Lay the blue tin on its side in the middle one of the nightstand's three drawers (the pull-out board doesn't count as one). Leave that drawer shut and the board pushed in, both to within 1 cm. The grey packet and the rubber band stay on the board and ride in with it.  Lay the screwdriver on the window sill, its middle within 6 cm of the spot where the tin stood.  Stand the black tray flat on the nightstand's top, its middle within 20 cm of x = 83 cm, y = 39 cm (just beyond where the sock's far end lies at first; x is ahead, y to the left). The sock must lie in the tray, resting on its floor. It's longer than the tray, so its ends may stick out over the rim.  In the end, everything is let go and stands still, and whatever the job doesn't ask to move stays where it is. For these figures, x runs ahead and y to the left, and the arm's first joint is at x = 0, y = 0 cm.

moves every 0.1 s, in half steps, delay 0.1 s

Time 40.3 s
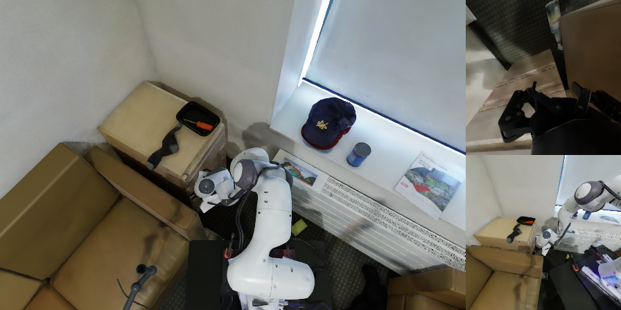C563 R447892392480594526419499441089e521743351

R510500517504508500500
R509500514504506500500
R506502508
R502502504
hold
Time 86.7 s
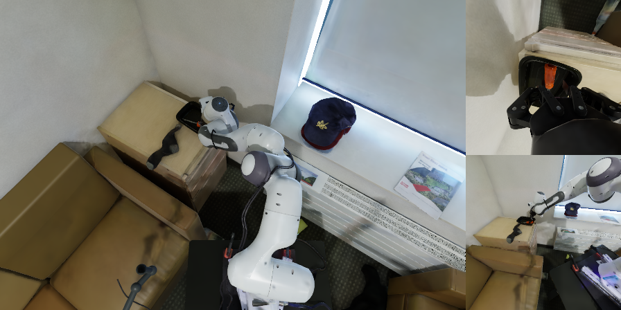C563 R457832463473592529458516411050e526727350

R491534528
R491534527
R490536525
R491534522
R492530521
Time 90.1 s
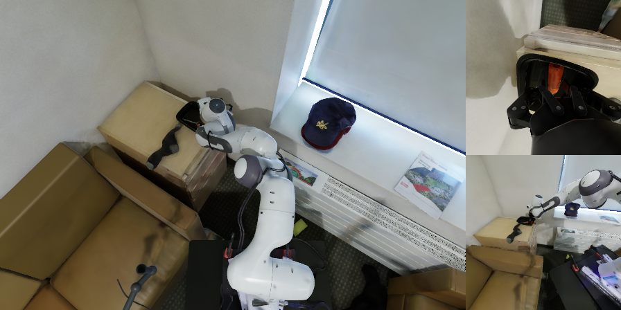C563 R454839468474591531457518411050e521736351

hold
hold
hold
hold
hold
R498500501500500500460
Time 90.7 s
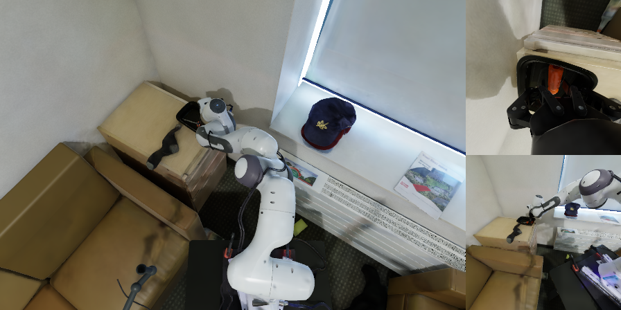C563 R455839467474591531457517411050e521735351

R498500501500500500460
R498500501500500500460
R498500501500500500461
R500500500500500500470
R500500500500500500470
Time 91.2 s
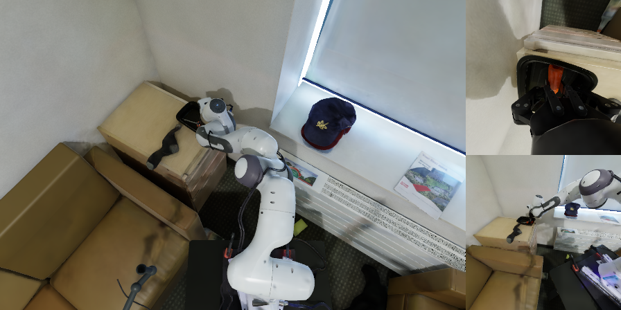C563 R455839467474591531457517411030e521735351

R498500501500500500470
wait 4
R500470500
R500438500
R505408497
R513390490
R531384476
R546386462
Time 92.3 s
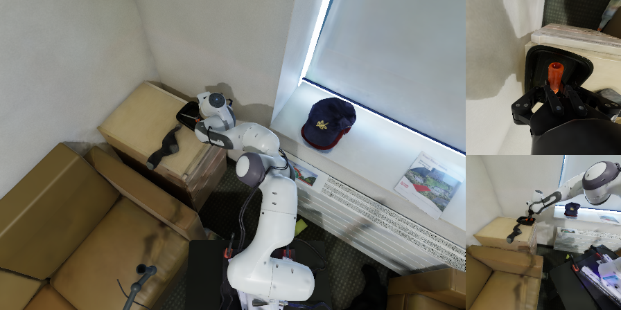C563 R455827469473591532458519411030e523728350

R540420463
R529454468
R513482476
R499496483
R493498490
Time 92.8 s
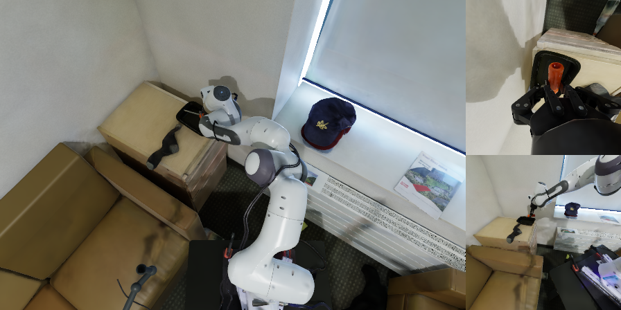C563 R461816465474592531459518411030e529716348

R496494497
R499490503
R500488504
R502492504
R501496502
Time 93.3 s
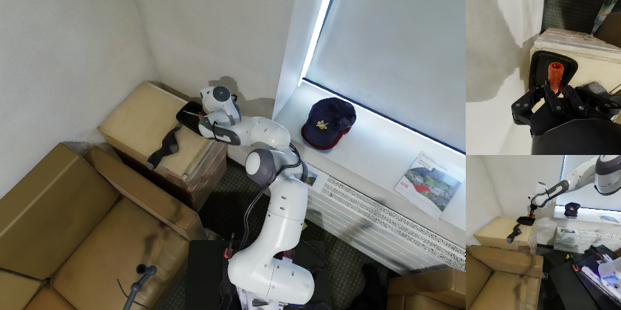C563 R460815464474592530457517411030e529716347

hold
hold
hold
hold
hold
hold
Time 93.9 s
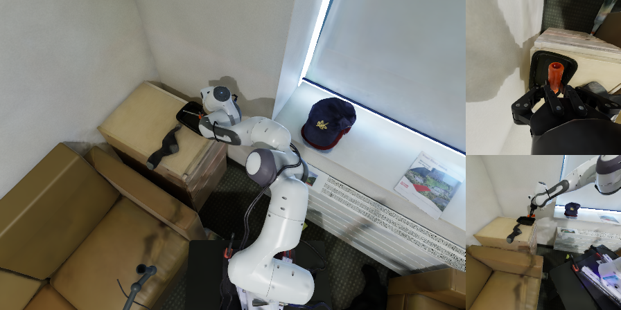C563 R460815464474592530457517411030e530715347

hold
hold
R524498486
R550492470
R573488452
R567486455
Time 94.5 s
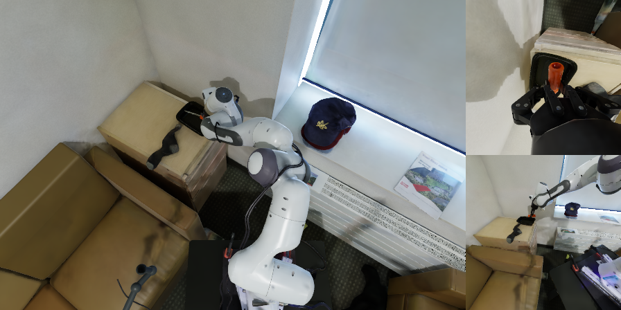C563 R464815462473591531456517412030e533713346

R570482447
R567478441
R572476437500496496490
R559480448502496495490
R562478448502494495490
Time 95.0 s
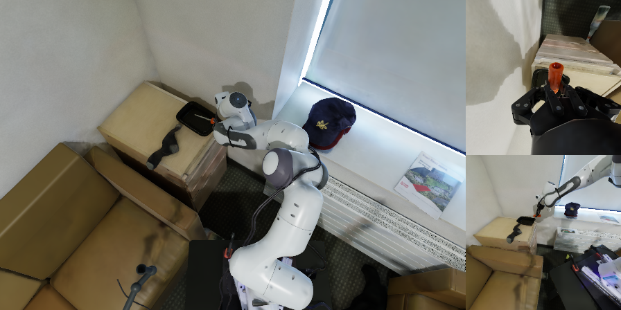C563 R478813453473591530454516413030e544705340

R564478448503494496490e552456455
R571474444503492496490e556456451
R559476456503492496490
R563476457505494496490
R563476457505494497490
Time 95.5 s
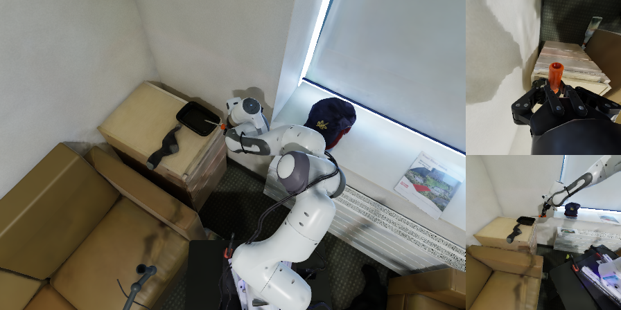C563 R489811445473592530454515413030e552699334

R568474452505494497490
R558474464505494496490
R564474463505496496490
R567472464505498496490
R572472461505498497490
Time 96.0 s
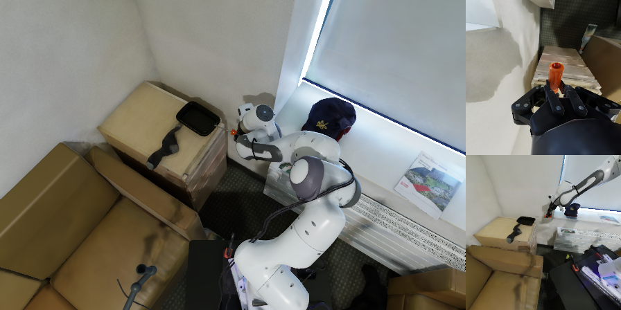C563 R501810436474592530453515413030e559693326

R560472472505498497490e530474452
R564474472505500497490
R567474473507502497490
R577474470507502497490
R563474479506500495490
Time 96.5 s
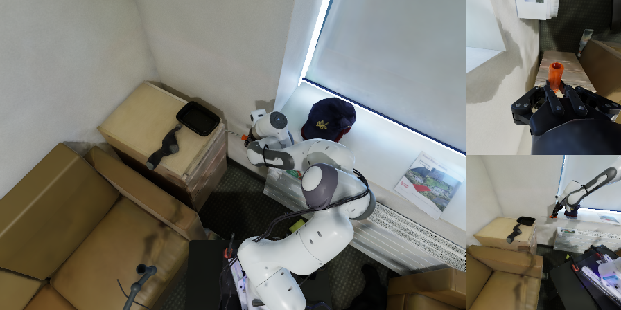C563 R514809427475592530449514415030e565689317

R568474479506502495490
R570474480506504495490
R580474477506506495490
R566474486506504495490
R570474484507506497490e516484455
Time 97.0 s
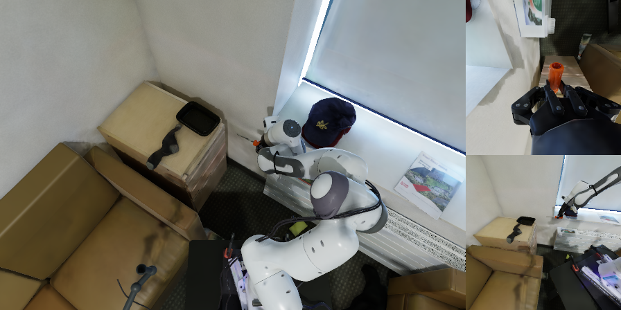C563 R528809420477592532443514419030e569686309

R573474485507508497490e516484455
R583474483509508496490
R569476492508506494490
R573476490508508494490
R574474489508508494490
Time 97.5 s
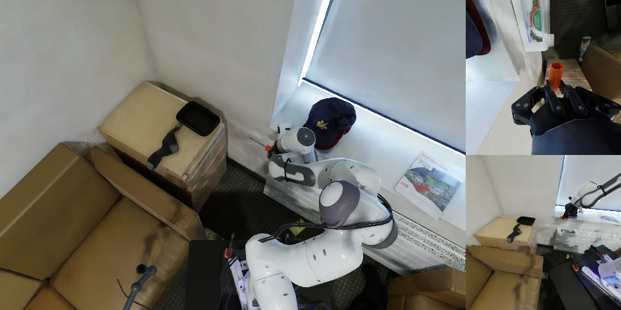C563 R541809413479592533437514424030e573684300

R584472485508510494490
R572472492506508495490
R575474491506508495490
R577474490506508495490
R587474487507508492490
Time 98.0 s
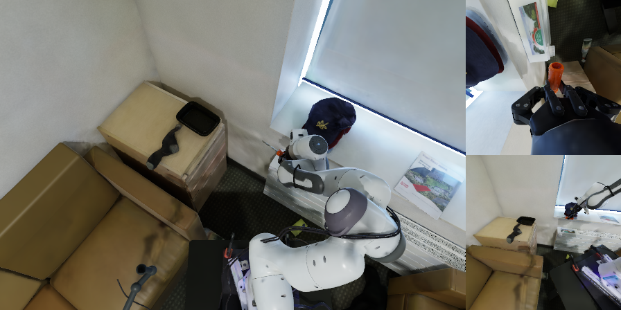C563 R554810406483592535430513430030e574682293

R573472494507506492490
R576472493508506494490e510496460
R580472491506508495490e513498456
R590474488506510495490
R577476494506506493490
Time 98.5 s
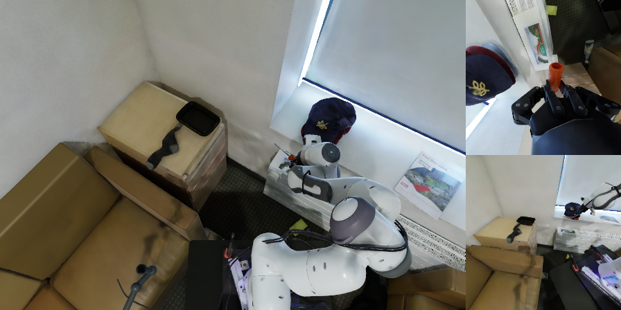C563 R567809399486592537423514437030e576681286

R579478494506506493490
R582476492506506493490
R592476489506508493490
R579476494506506493490
R582476492506506493490e513508463
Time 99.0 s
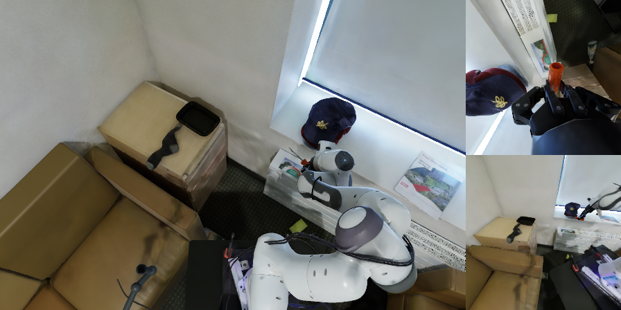C563 R581809393490592538418514445030e578681279

R586476490506506493490e515510462
R596478488506508493490
R582480494505506496490
R584480495505506496490
R589482496505506496490
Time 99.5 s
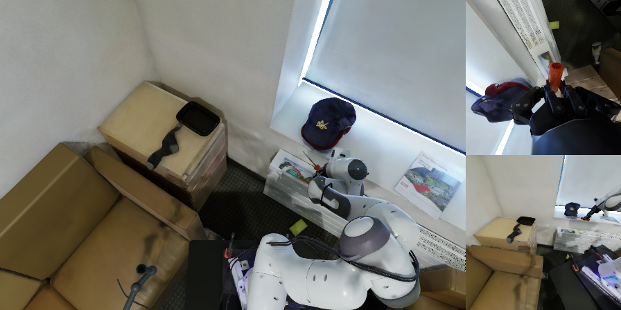C563 R595809385495592539413515454030e578681272

R599482493505508496490
R589482500505506496490
R596486501503506496490
R601490503503506496490
R614492501503508496490
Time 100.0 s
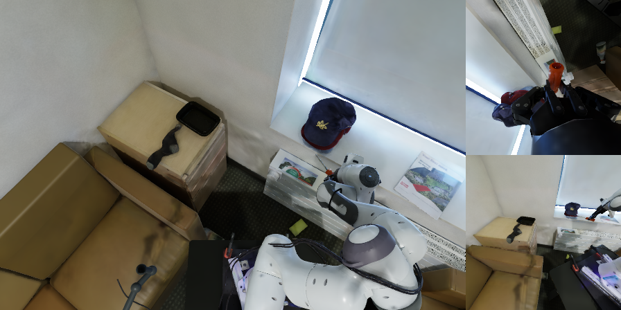C563 R608808379500592539409516461030e579682267

R598492506504506498490e534538479
R600498519504504498490e542548487
R606504532504504498490
R616508540503506496490
R600508539
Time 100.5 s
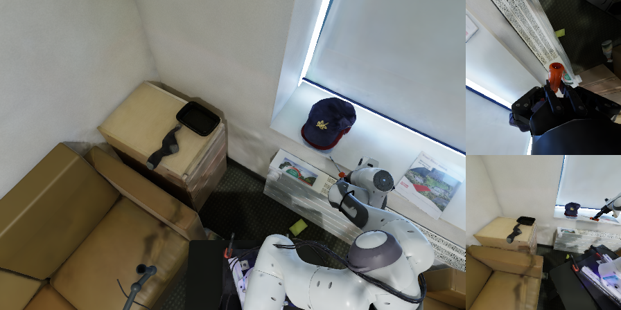C563 R621809377502592540406516469030e582685265

R592516558
R587522576501496497490
R589528590
R578526580501496497490
R574530586
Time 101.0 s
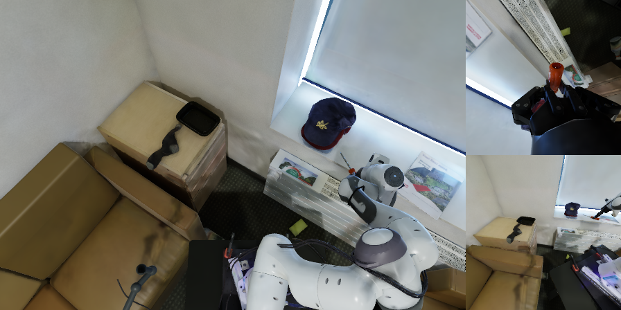C563 R633812383504592540405516472030e588693269

R573534589500496496490
R575536593500494496490
R568534583498494496490e536584558
R559542567498494496490
R551548551498494496490
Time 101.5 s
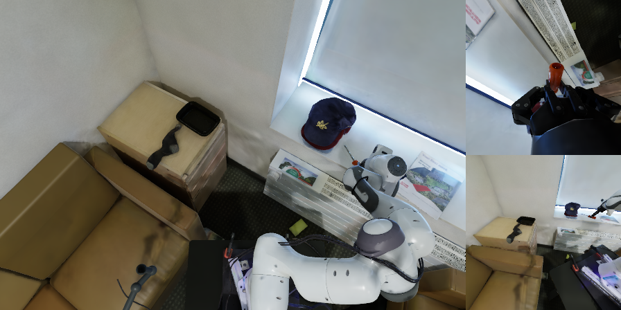C563 R640816395504591541405516473030e594702277

R545552538498496496490
R540550532498496496490
R536544529497494495490
R533536527497494495490
R532530525497494495490
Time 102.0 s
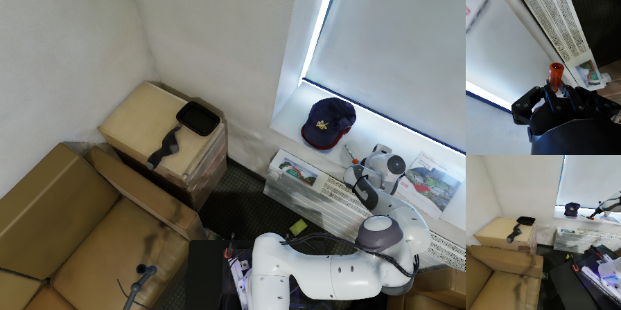C563 R643824400503591541405515473030e597710281

R532528525497494495490
R531528523497494495490
R530528521497494495490
R527524520497494495490
R526520517497494495490
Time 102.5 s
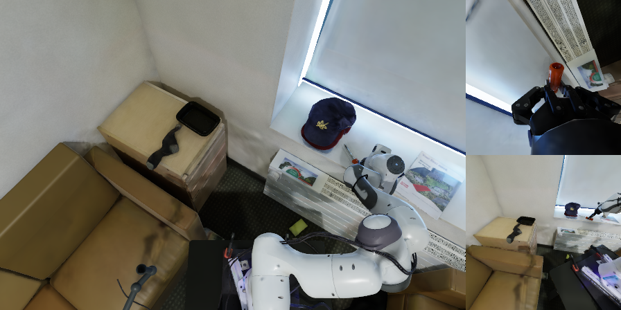C563 R644826401503591542405515473030e598713283

R525516515497494493490
R524514513497494493490
R524512513497494493490
R524512513497496495490
R521510512497496495490
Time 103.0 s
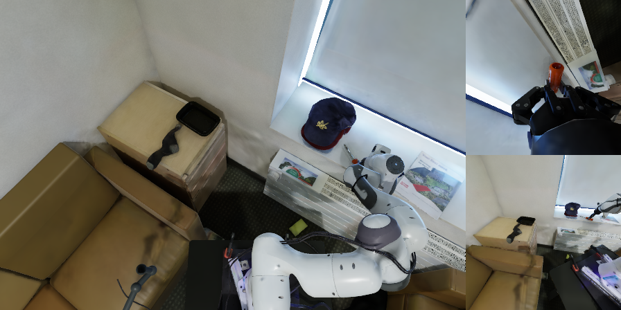C563 R645827402504591541406517472030e598714284

R518508509
R513504505
R506504499
R502504495
R499504494
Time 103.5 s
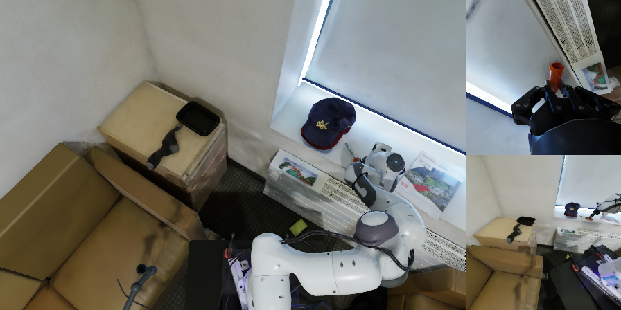C563 R648828404505591541406518470030e598716286

R497504495
R497504495
R497504495499500503519
R497504495499500503519
R497504495499500503519
R499500498501500502514
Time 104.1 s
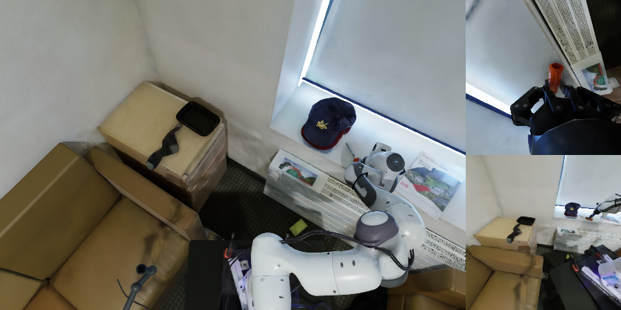C563 R648829403504592540406518470040e598716286

R499492503503500501505
R497492504
R497492504
R497492504
R497492504
R497492504
R497494504
R496496502
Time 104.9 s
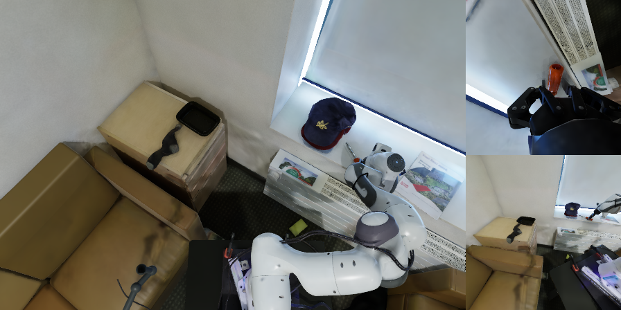C563 R648829403504592540406518470049e598716285

R496498500
R496500500
R496500500
R496500500
hold
hold
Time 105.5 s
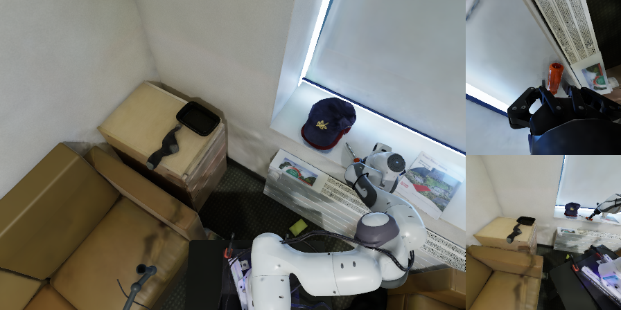C563 R648829403504591540406517470049e598717285

hold
hold
hold
R495452498500500500540
R488406494499500498540
R466402479497500499538
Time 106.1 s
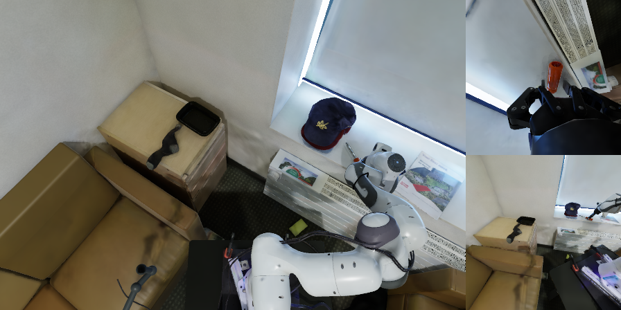C563 R647825405503590543406517471061e598714284

R443418454492500497529
R422442438490502498520
R435468442490504498511
R431476444493506499500
R430478447495506498500
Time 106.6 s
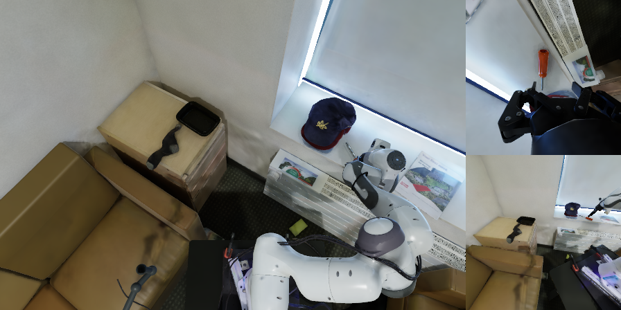C563 R636814400502591542407517468089e594703278

R420476447496508497500
R438476454496508495500
R435476460495508494500e461436488
R430474469495506494500e457436494
R421474473497506493500
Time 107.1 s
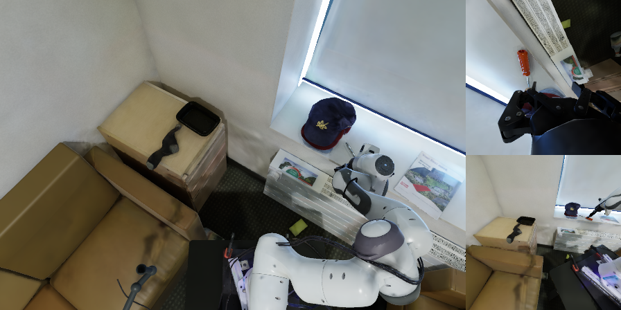C563 R622812394500591542406515468089e589695275

R440478480497506493500
R439478487497506493500
R437478497498506490500
R427478506498506490500
R444480507498506490500
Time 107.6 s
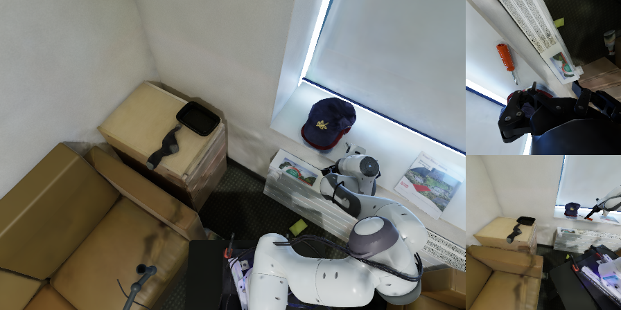C563 R606811393499591541406514468089e585688276

R446484517498506490500
R448484525498506490500
R439486531499506489500
R456486528499506489500
R454486533499506489500
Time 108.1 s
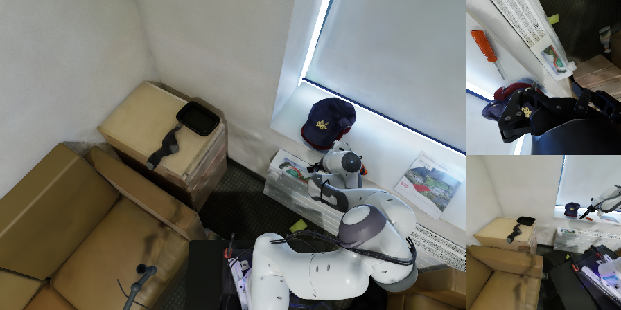C563 R592811396499591541406513468089e580684282

R451484537499506489500
R443486543501506488500
R457484536502506490500e458478547
R454484539502506490500e457480545
R454482542502506490500
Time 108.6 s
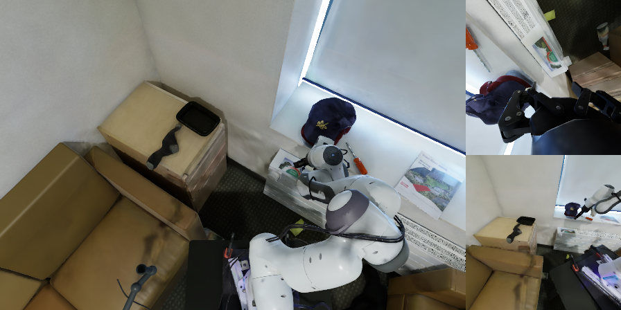C563 R578812402500592540406514468089e574681292

R445486548502506490500
R460484546502506490500
R456482552505504491500
R455480555505504491500
R445482557505506491500
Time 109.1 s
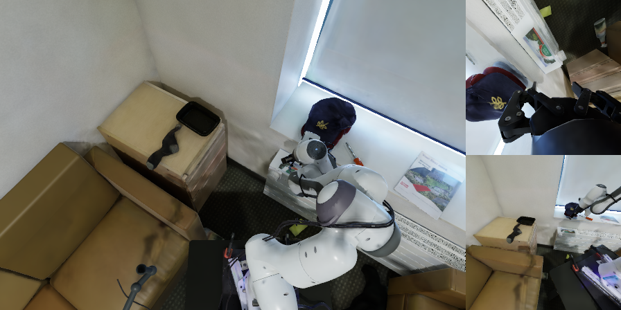C563 R565812408500592539406513468089e569680299

R460482550505506491500
R456484552504506489500
R455484555504506489500
R446484559504506489500
R462486551502506490500
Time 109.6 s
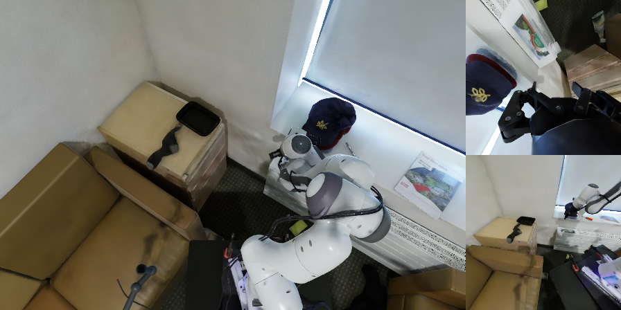C563 R552812414499592540406513468089e565680306

R459488553502506490500
R455490555502506490500
R443492558502506490500
R456494552502506490500
R449496555503506492500
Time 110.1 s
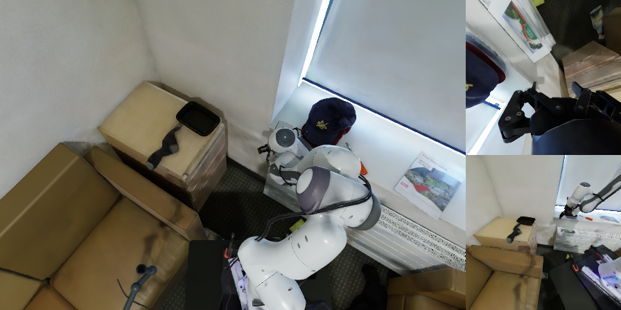C563 R540811420500592539406514468089e560680311

R445500557504506494500
R435502560504508494500
R450502553504508494500
R445502553506508493500
R441502552506508493500
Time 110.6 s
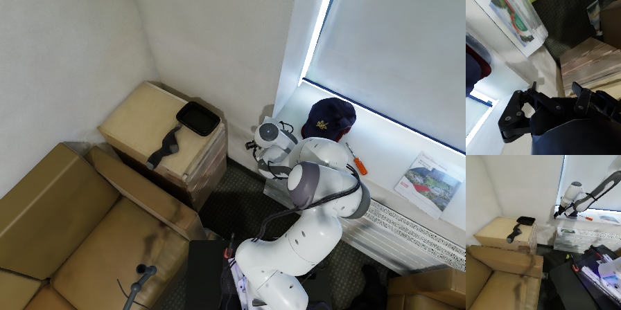C563 R526812425501592538406514469089e555682317

R431502555506510493500
R446502550506510493500
R442500550506510493500e474524539
R437502550506512493500e472524540
R427502550506512495500
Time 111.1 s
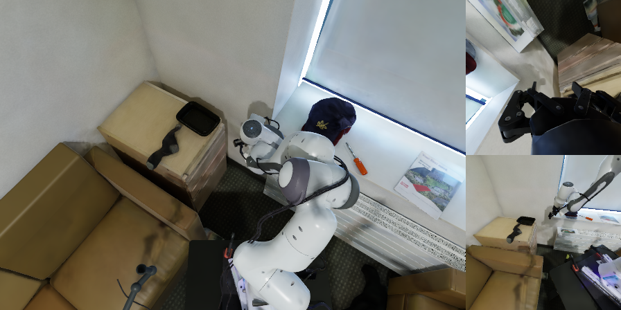C563 R513813429503592538405515471089e550684322

R438500547505512496500
R433500545506512495500
R428498545506514495500
R419500543507516497500
R435498540507514497500
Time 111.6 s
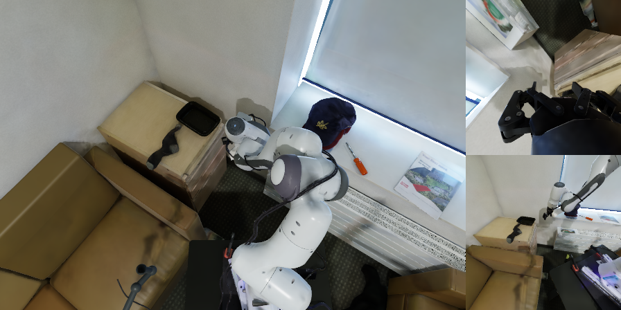C563 R498814432505593537404515476089e544687328

R429498538506514495500
R427500537506516495500
R417500535507518497500
R432500534507514497500
R429500532507516497500
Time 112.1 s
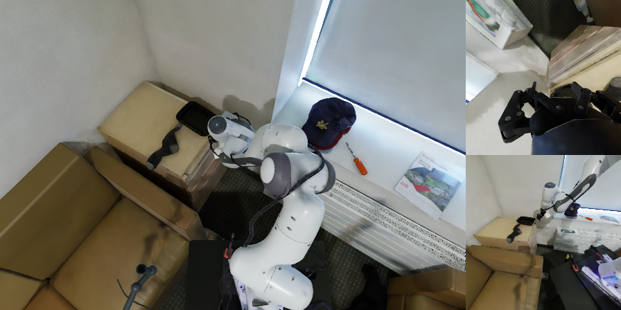C563 R484815433507593537403515481089e538689332

R425500529507518497500
R415502527507520497500
R429500527507518497500
R424500523507520497500
R421502520507522497500
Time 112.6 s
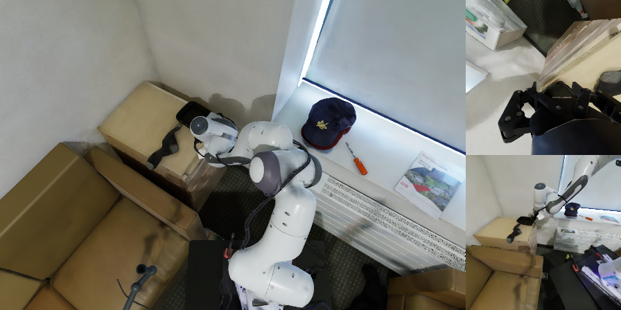C563 R470816433509593537402515487089e531693336

R413502517505524497500
R429502518505520497500
R425502515505522497500
R422504513506524499500
R411504509506526499500
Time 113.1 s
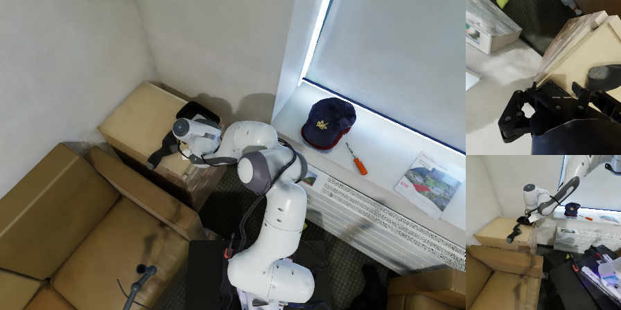C563 R456817431513592536401516495089e522696339

R427504510504522500500
R423504510504522498500
R421504511504524498500
R411504509505526497500
R427504510506522499500
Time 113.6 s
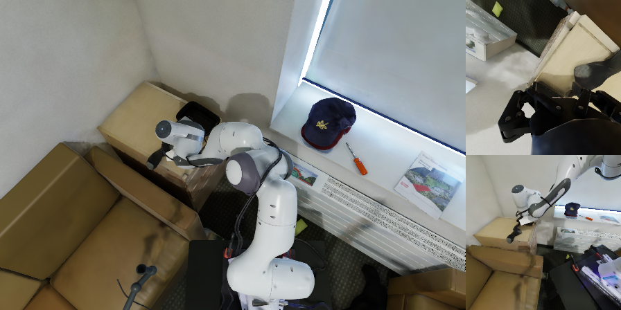C563 R442818429516592535401516504089e513701341

R422506508506524499500
R419506507506524499500
R415506507505526497500
R426506508505524497500
R434506509505522497500
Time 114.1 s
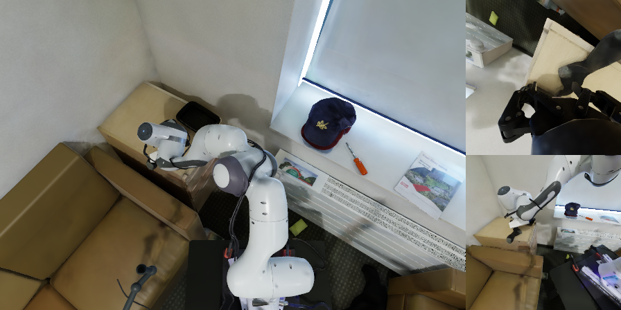C563 R425819426519592533402515513089e502707342

R444506513505520497500
R454506515505520497500
R460504514505520497500
R467504514505518497500
R471502514505516497500
